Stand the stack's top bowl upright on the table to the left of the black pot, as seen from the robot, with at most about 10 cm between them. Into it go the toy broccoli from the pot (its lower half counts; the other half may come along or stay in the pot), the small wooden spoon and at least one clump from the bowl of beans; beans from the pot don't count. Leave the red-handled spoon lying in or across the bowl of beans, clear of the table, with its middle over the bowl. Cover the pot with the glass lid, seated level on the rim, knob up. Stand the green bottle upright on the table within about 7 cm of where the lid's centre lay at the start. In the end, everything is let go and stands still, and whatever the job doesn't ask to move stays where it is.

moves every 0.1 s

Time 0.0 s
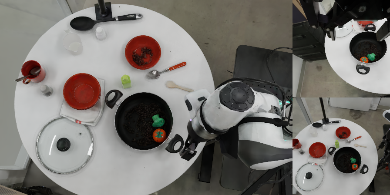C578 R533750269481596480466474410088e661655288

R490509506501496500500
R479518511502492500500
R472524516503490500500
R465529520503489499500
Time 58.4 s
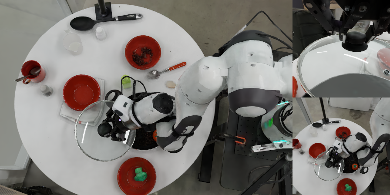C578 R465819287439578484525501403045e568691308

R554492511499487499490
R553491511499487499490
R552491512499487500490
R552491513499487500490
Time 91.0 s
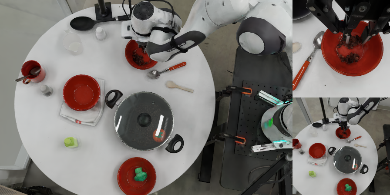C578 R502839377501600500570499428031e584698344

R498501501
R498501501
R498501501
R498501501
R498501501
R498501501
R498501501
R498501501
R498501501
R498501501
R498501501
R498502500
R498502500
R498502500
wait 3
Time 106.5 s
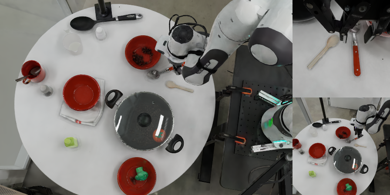C578 R535843358501600499535499406043e587683334

R490508509
R491507507
R494506504
R497504502
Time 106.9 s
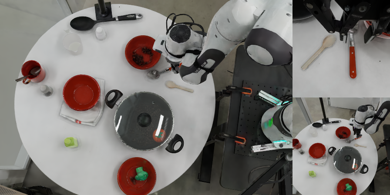C578 R533845360500600500536500407043e586685334

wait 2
R501498500
R501498499
R501498499
R501498499
R501498499
R501498499
R501498499
R501498499
R501498499
R501498499
R501498499
R501498499
R501498499
R501498499
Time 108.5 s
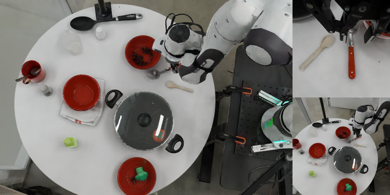C578 R532845361500600500537500407043e585685334

R502499499
hold
hold
hold
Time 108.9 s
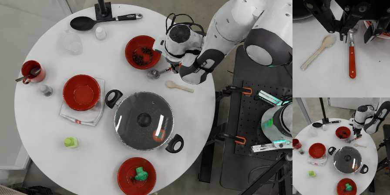C578 R533845360501600500537500407043e586685334

hold
hold
R502513501500500500486
R505525502500500500486
R504537502500500500490
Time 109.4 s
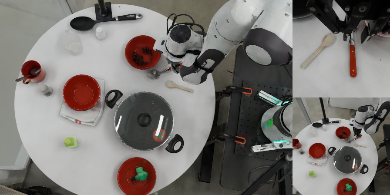C578 R534847360501600500536499407029e585686335

R502546501
R497544501
R493538503
R491527505
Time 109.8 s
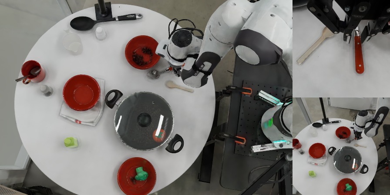C578 R536856359501600499536498407029e582692337

R492518506
R493512506
R493509505
R494509504
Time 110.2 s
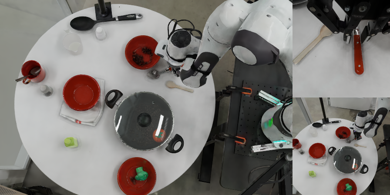C578 R535858360501600499536499407029e580694337

R495509503
R496509502501499500471
R497507502501499500471
R498505501500499500475
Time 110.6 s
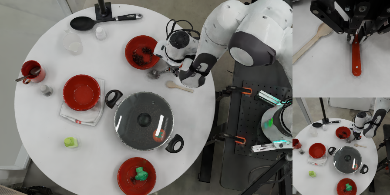C578 R534860360501600500537500407015e579696337

R499502501500500500485
R500501500500500500487
R501501500500500500487
R501501500500501500487
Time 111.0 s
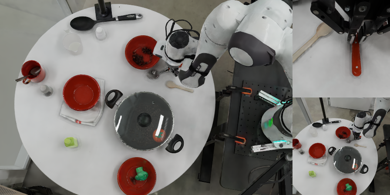C578 R533860361500600500537500407014e579696337

R502501499
R502501499
R502501499
R502501499
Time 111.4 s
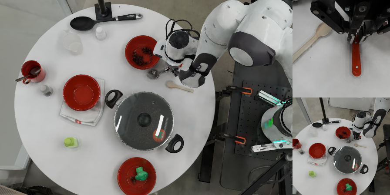C578 R533860361500600500537500407014e579696337

R502486497
R503472495
R504450493
R505430491
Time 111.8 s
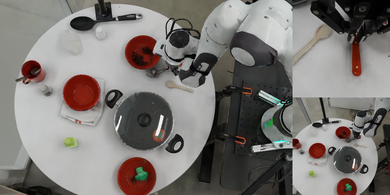C578 R532856361499600501536501407014e580694337

R507437490
R510452490
R512470491
R512482490498500498490
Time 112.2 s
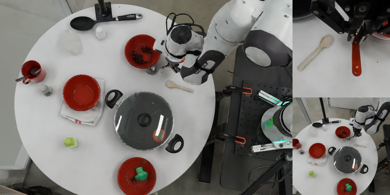C578 R532845361499600502536502407014e585685334

R510487491497500498490
R508488492498500498490
R506487495
R504489497
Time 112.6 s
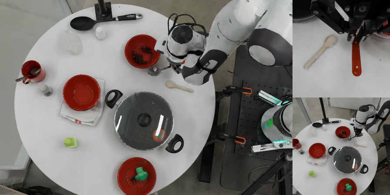C578 R534843359500600500536500407014e587683333

R502493498
R501497499
hold
R499503500
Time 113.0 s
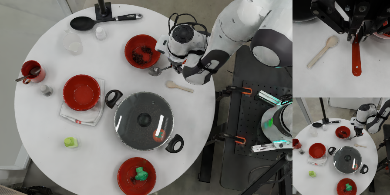C578 R535841359501600500536500407014e588681332

R499503501
R498503501
R498503501
R498503501
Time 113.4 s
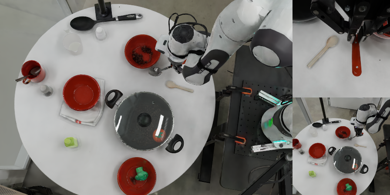C578 R535841359501600500536500407014e588681332

R498503501
R498503501
R498503501
R498503501
R497502501
R497501501
R497501501
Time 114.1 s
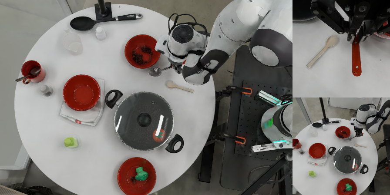C578 R535842359501600500536500407014e588681333

hold
hold
hold
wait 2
R497487503501500497490
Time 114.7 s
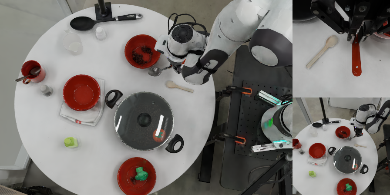C578 R534842359501600500537500407014e587682332

R494474507503500494490
R486474518504500490490
R478475527505500489490
R474481533505501488490
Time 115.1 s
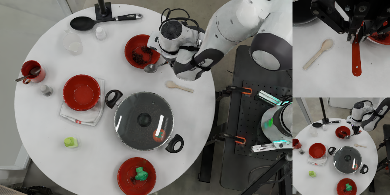C578 R529836363508600502539499408014e586681330

R473489537505502488490
R472497540505503488490
R471504541505503489490
R471512540506503488490
